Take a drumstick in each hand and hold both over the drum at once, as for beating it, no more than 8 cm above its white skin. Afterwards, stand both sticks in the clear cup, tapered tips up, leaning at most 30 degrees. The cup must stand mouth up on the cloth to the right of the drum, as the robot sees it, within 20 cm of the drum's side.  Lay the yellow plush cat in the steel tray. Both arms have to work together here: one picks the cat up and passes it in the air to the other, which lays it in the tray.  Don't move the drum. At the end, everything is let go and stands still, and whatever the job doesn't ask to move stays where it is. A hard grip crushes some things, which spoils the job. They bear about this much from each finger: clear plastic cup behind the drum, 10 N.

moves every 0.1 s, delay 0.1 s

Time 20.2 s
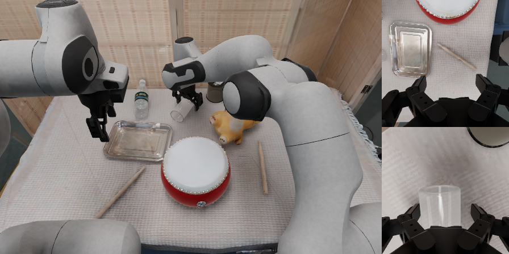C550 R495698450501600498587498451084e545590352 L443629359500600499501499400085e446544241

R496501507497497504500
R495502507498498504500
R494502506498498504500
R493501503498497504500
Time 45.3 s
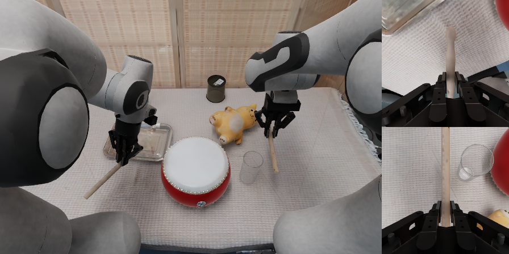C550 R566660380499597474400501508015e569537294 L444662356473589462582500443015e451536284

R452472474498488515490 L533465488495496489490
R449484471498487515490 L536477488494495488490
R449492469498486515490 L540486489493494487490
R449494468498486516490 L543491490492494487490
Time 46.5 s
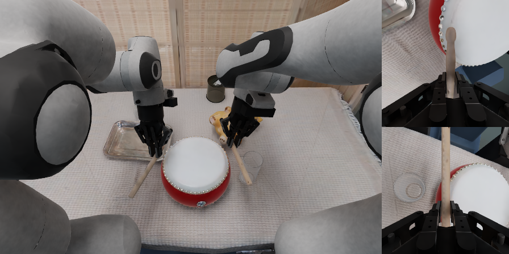C550 R531657364479591465407470478014e566536286 L474657356507586449587470462015e451537289

R473490478500492511490 L529491493495495492490
R476490479500493510490 L526490493495496492490
R479490481500494509490 L524490493496497493490
R482490482500495508490 L521489493496498494490
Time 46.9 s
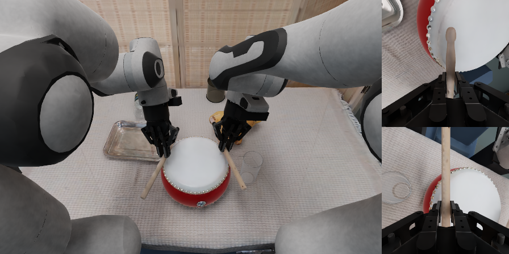C550 R525657360476590463410465472014e566536285 L479658356514584447587464466015e451537292

R483490484500495508490 L519489493497498495490
R484490484500496508490 L518489493497498495490
R484490484500496508490 L518489493497498495490
R484491484500496508490 L518489493497498494490
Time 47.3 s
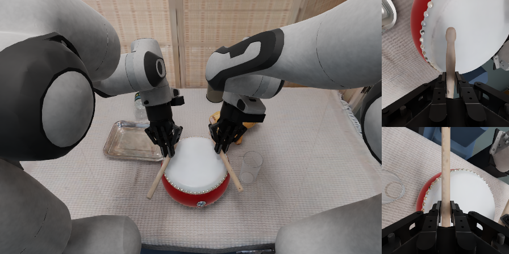C550 R522657359475589462412462470014e566536285 L482658356517583446587462469015e451538293

R487491485500496507490 L516489493497498495490
R490491487500497506490 L514489493497499496490
R492491488500498505490 L512489493498500496490
R492490489500498505490 L511488493498500497490
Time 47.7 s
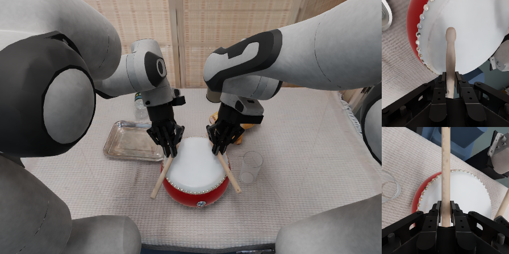C550 R521657358474589461413461469014e566536285 L484658356519582446587460470015e450538294

R493490489500498505490 L510488493498500497490
R493490489500498505490 L510488492498500497490
R495491491501499504490 L508489494
R498493493501499503490 L504492496
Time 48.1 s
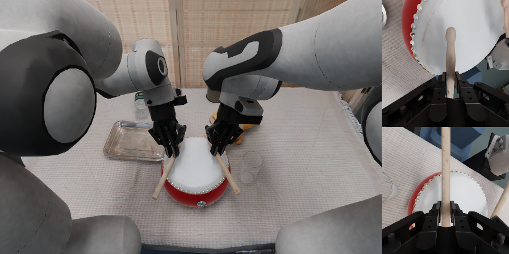C550 R519656356472587460415458468014e566536284 L486656355520580444586458471015e451538294

R501496496 L500494497
R502498498 L497496498
R502500501 L497497498
R501502502 L496498498
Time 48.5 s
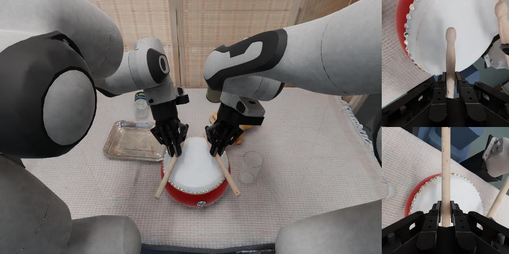C550 R519654355471587461416457467014e566536281 L487655355521580444586457471015e451538294

R500502502 L497500498
R499502501 L497501498
R499502501 L498502497
R499502501 L499502498
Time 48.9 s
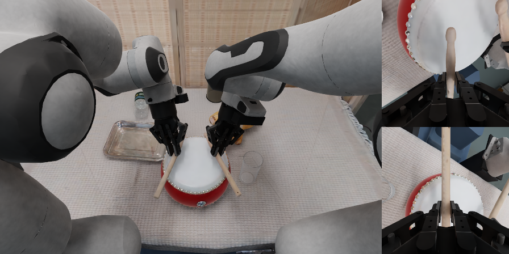C550 R519654355471587461416457467014e566536281 L486655355521580444586458472015e451537293

R499502501 L500502499
R499502501
R499502501
R499502501
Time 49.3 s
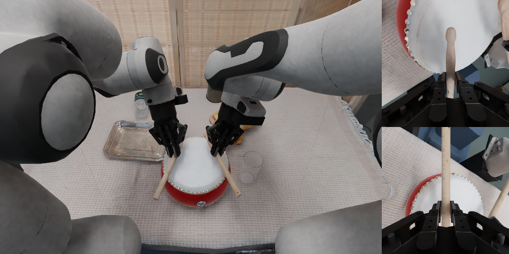C550 R519654355471587461416457467014e566536281 L486655354521580444586458471015e451537293

R499502502
R499501502
R499500502
R499499503
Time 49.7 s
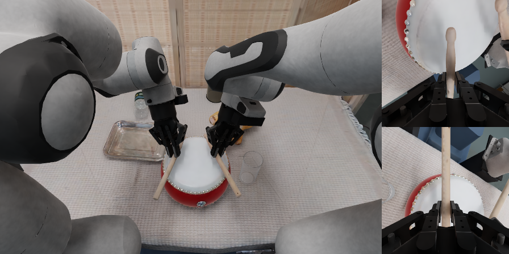C550 R519655354471587460416457467014e566536281 L486655354521580444586457471015e451537293

R499499503
R499499503
R499499502
hold
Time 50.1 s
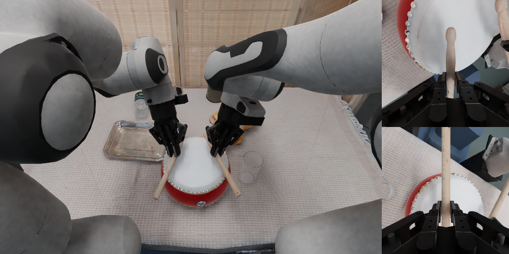C550 R519654355471587461416457467014e566536282 L486655355521580444586458471015e451537292

hold
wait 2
R507492500506498505490 L510492500506503494490
R514483501512496510490 L521483501511506488490
R521475501517494514490 L528475500516509485490
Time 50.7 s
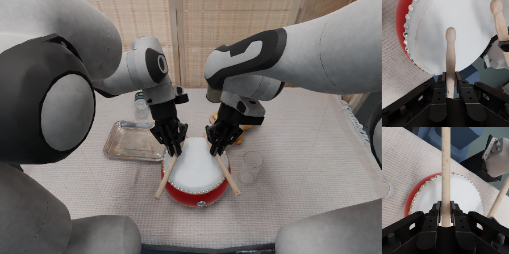C550 R519654356468587462419454464014e567536280 L489654356525581447583454468015e451537290

R528469499521494515490 L530470498518510484490
R530466494523494515490 L531468497519510484490
R529466491524495515490 L532469496519510484490
R528468490524495516490 L532470496519510484490
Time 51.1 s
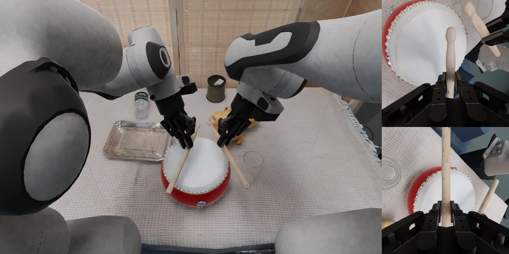C550 R526645359456586474431449449014e570537270 L499645357535584459570447451015e453536279

R527470490523494516490 L532471497519511483490
R526474490523494516490 L532473497518511483490
R524476491522494516490 L531475498518510483490
R522479490522494517490 L530478498518510483490
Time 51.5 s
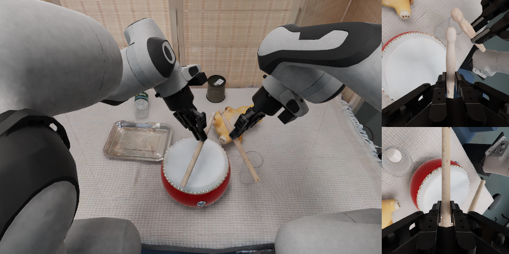C550 R533636360443581488444451434014e574539256 L510636358547584472554448434015e454537268

R521480490521493517490 L530480498518510482490
R519483490521493517490 L529484497518511482490
R518485489521493517490 L529486497517511482490
R516487489520492518490 L528490496517511482490
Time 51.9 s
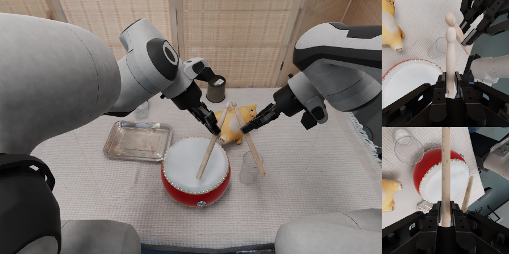C550 R541631361430571499457457420014e579542250 L519631359560579483537454419015e453537262

R515489489520492518490 L528492497517511482490
R514491489520492518490 L528493497517511482490
R512492490520492518490 L529494497517511482490
R511492491520492518490 L529494496517511482490
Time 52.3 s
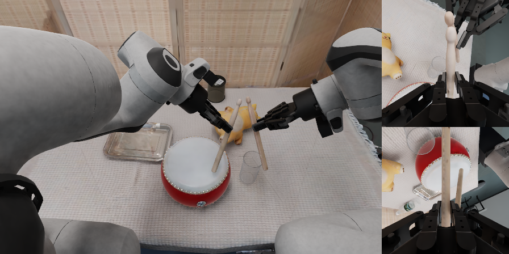C550 R547629360418557506471468410014e583543248 L527629359572569491521466408015e451538260

R510493492520491518490 L530494497516511482490
R509494494520491518490e515497515 L530495497516511482490
R509496495518491518490e515493525 L530496499515511483490
R505499497512493513490 L523499500510508488490
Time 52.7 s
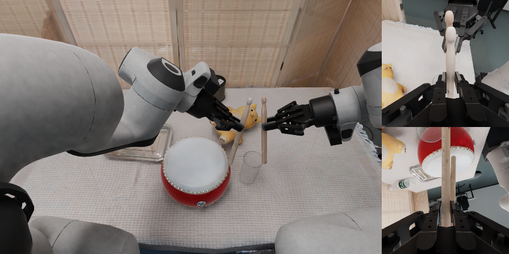C550 R552626359409539511482484403014e587543249 L535626359583556496506483402015e450537261

R506500499510493511490 L523501502508508489490
R505499501510493510490 L522502503508507490490
R504498500510493510490 L523501503508507489490
R503499500508494508490 L520502502505506491490
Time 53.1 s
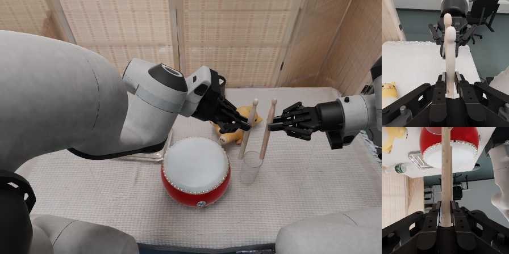C550 R555625359405529510488494401014e589542255 L539625359588548497499495400015e449537263

R501503500505495506490 L517504502503505493490
R499506499503496504490 L515506502501505495490
R498507498502496504490 L514508501500505495490
R497508498502496504490 L514509501500505495490
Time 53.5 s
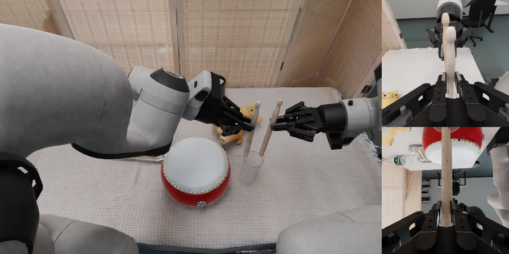C550 R557626359404525509490499400014e590540261 L541627359589545497497500400015e450537266

R497508498502497504490 L514508501500504495490
R497506498501497503490 L513506501499504496490
R496503498500497503490 L512503501498503497490
R496500498499498503490 L511500501498503497490
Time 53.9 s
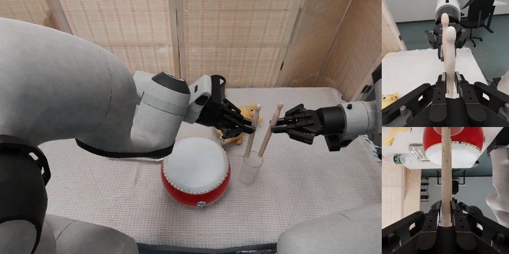C550 R557629359403523508492501400014e590540264 L542629359590543497495502400015e450536269

R495499498499498502490 L511499501498503497490
R495499497500498502490 L511499501498503497490
R495499497500498502490 L511499501497503497490
R496500497 L510499502498502498490
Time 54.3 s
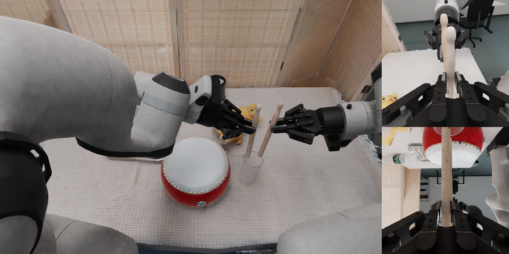C550 R557628359403522508492500400014e590539265 L543629359591542495494501400015e450536270

R497500498 L508501502
R499501499 L505501502
L502500501
hold
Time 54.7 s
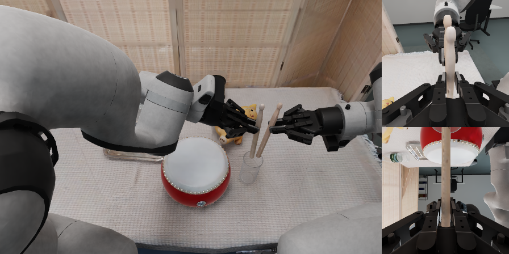C550 R556628359402521506493500400014e591539266 L545629360591541494493500400015e451536273

L498498499
L498498498
L498498498
L498498498
L498498498
L498498498
L498498498
L498498498
R498504500 L498503499
R497509501 L497508500
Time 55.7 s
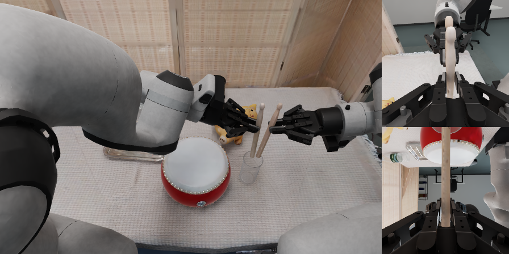C550 R556628359402521507493500400014e591539267 L545629360591541494493500400015e451536274

R497516502 L498516501
R497522502 L498523502
R498531502 L499532503
R498537502 L501541505
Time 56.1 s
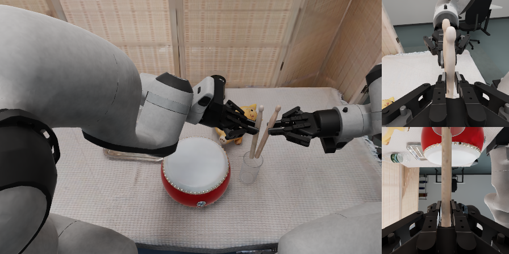C550 R556632360402520507493501400014e590539272 L544631359591540494493501400015e451536275

R499542501 L502548506
R499545499 L502553506
R500546499 L503554505
R501546499 L503554504
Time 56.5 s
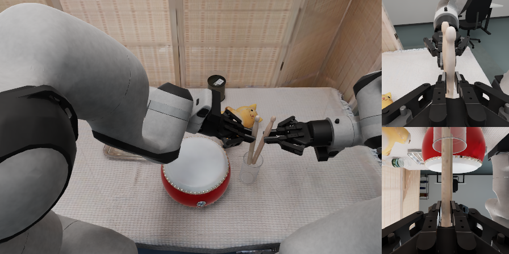C550 R555644360402520508492502400014e585538287 L544643359591540494493501400015e453536283

R502546499498498499490 L503553504
R502547499498498499490 L503551504
R502541497497498499490 L503544504
R501536496497498498490 L503538504
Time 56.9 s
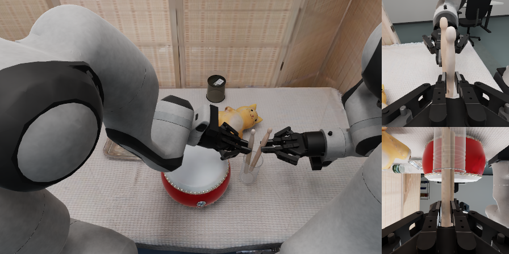C550 R556656359402520509491502400014e578541306 L543655358591541494493501400015e455538293

R499523496497498499490 L504526506
R499511498 L504517507
L504511508
R500497500 L504509508
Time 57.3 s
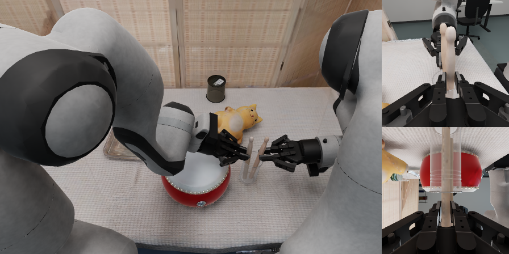C550 R556662359403522507493500400014e573545316 L543660357591540493493500400015e457539298

R499496500500500501521 L503509508499500501521
R499497500500500501521 L503509507499500501521
R499497499500500501521 L503509506499500501521
R499497499500500501514 L502507504499500500513
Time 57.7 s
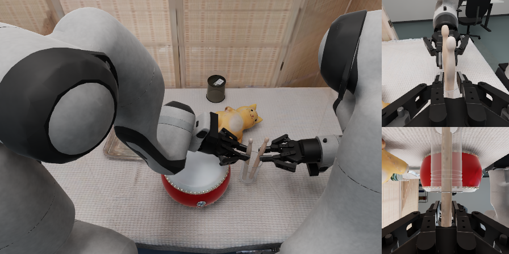C550 R556662359403522507493500400033e573545317 L544661359591541494493500400035e457540299

R499497499 L501505502
R499498499 L500502500
R499498499
R499498499 L499498499
